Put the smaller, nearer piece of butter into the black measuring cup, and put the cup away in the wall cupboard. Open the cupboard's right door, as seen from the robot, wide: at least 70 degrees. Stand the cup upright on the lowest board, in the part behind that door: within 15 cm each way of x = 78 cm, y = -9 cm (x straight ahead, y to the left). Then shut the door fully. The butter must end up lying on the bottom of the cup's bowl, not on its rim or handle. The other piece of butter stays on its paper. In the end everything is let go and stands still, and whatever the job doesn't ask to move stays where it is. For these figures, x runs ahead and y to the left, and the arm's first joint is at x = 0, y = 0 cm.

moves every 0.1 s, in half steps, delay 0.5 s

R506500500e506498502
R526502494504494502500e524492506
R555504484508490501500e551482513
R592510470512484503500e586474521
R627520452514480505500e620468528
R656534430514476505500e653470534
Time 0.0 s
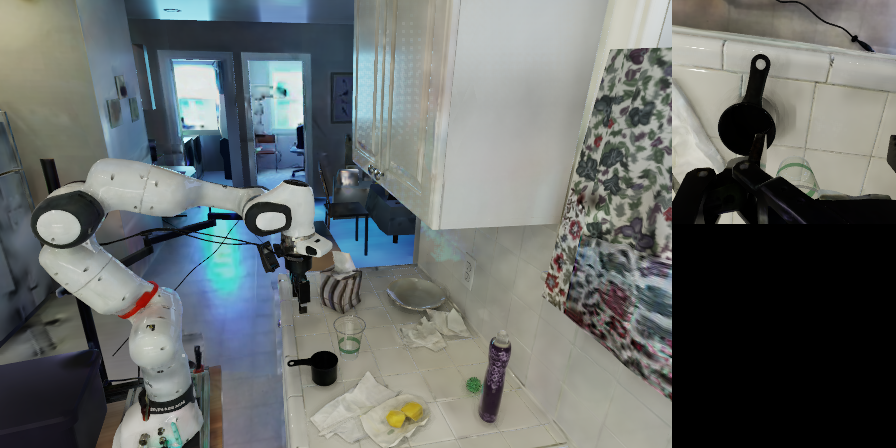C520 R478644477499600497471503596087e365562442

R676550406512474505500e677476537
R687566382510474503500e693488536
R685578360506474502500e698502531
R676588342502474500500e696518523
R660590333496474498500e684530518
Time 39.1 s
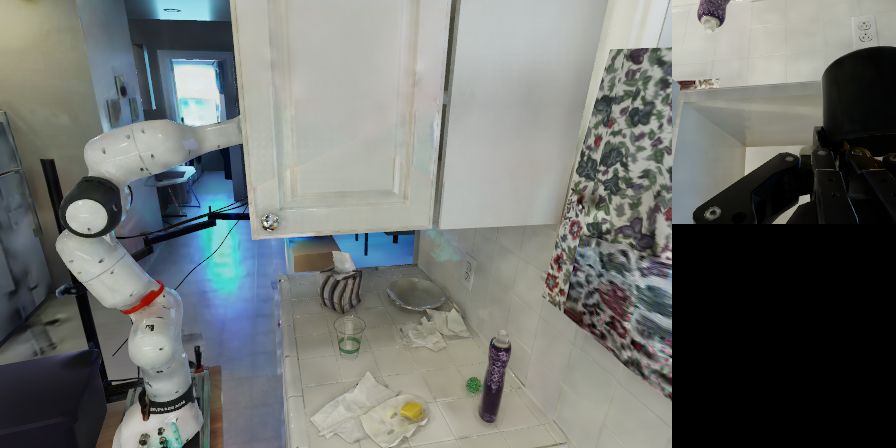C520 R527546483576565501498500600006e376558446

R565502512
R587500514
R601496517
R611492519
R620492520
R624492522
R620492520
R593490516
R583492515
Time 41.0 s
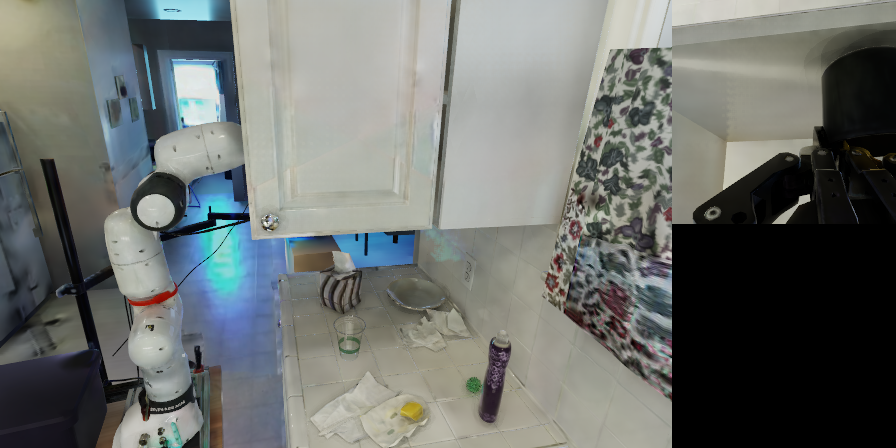C520 R561551489576564500499500600006e406558455

R516508503500498500525
R514506503500498500525
R512506503500498500525
R512506503500498500516
R512506503500498500507
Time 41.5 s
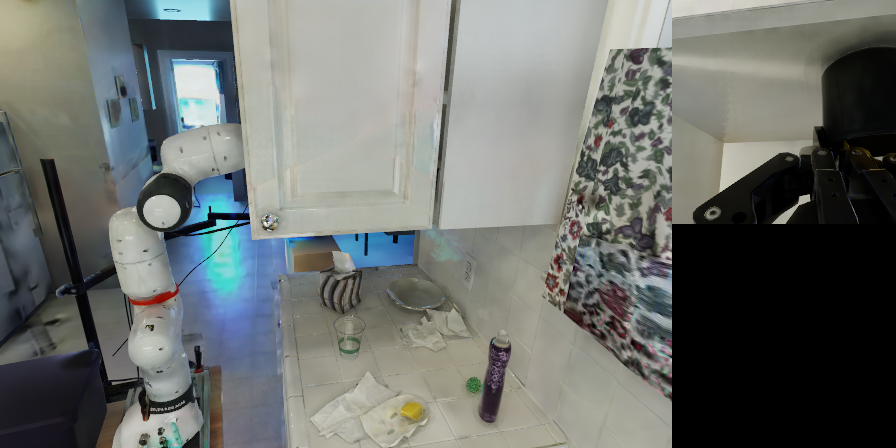C520 R564553489577564500499500600006e409559455

R510506503
R508504501
R506500502
hold
R500496502
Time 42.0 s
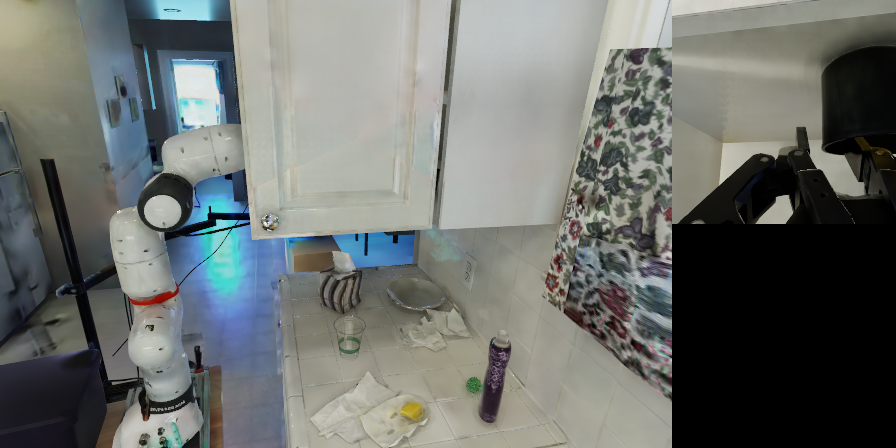C520 R564553489577564500499500600032e409559455

R500496502
hold
hold
hold
hold
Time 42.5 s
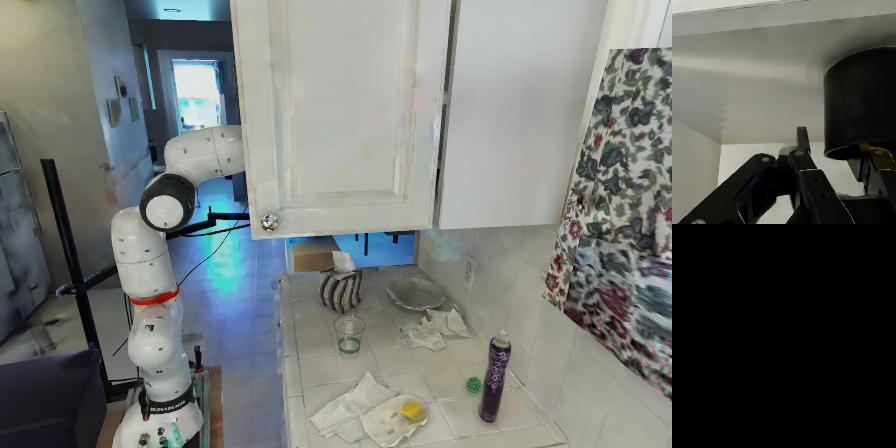C520 R566554489577564500499501600031e410559456

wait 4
R476480498
R456460495
R426460495
R399468494
R384480498
R373498496
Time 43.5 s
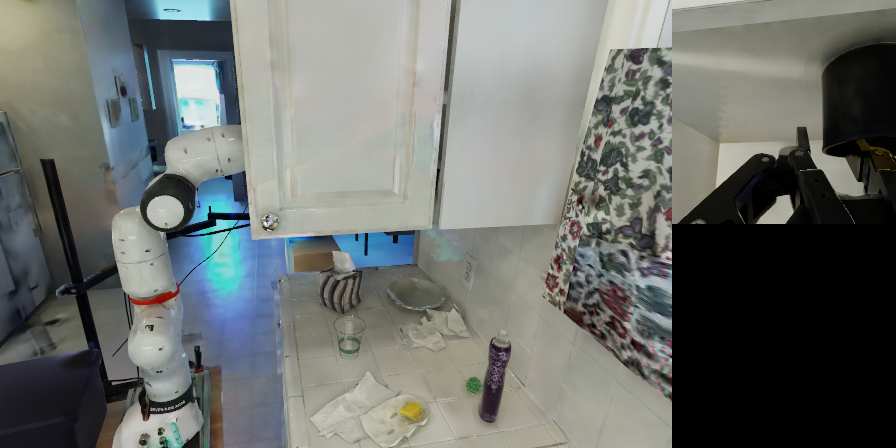C520 R566553490577564501498500600031e410559456

R367514493498500506500
R367522489
R389526489500500504500
R389528485
R387530481500498502500
